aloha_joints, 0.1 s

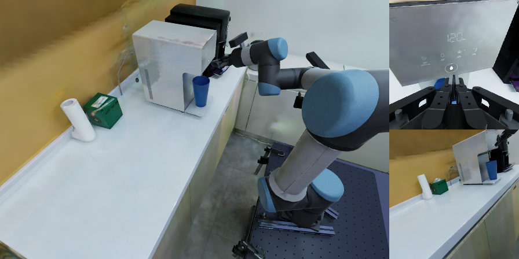R joints -241 -94 122 -169 -51 -27, 508 -323 283, 84 -23 -49, -26 -96 0, 1. Camera 258 482 753, 27 -62 -73, -92 -40 0
[-4.210, -1.644, 2.127, -2.944, -0.892, -0.468, 0.02]

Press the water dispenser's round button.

[-4.207, -1.641, 2.119, -2.943, -0.895, -0.465, 0.00]
